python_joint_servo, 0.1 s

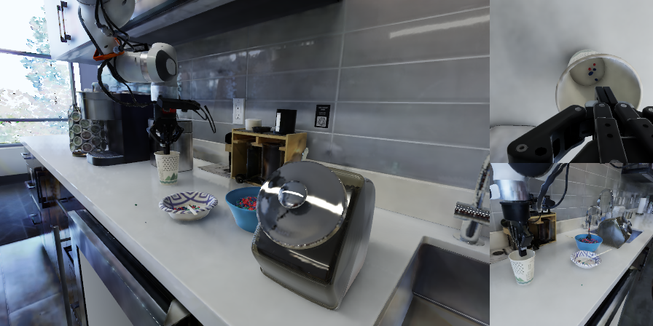R joints 4 25 17 -94 -9 116 -49, 629 210 120, -2 -1 -100, -95 31 1, 4. Camera -6 -442 280, 86 46 -22, 48 -88 3
arm.servo_j([0.073, 0.431, 0.295, -1.636, -0.152, 2.029, -0.851])
arm.gripper.move(0.004)

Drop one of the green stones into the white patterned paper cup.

arm.servo_j([0.072, 0.441, 0.293, -1.666, -0.157, 2.085, -0.839])
arm.gripper.move(0.018)
